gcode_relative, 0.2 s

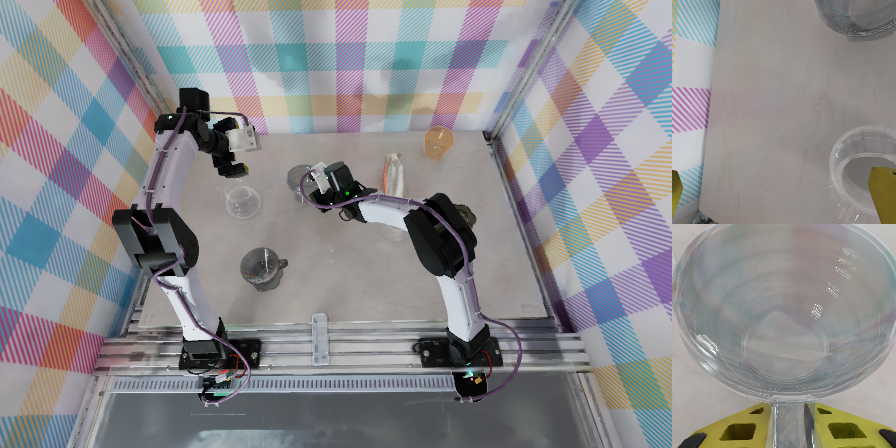R 453 65 65, 56 55 -62, 66 -74 -6, 15. L 497 266 212, 51 -28 -81, -86 -19 -47, 93. Camera -108 1 854, 50 1 -87, -1 -100 -1

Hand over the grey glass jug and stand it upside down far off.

T1 G91 G1 X0.6 Y0.4 Z-8.1 A0.2 B0.1 C-0.1 S0.0
T2 G91 G1 X-13.6 Y37.6 Z-17.9 A-0.3 B9.2 C1.7 S93.0
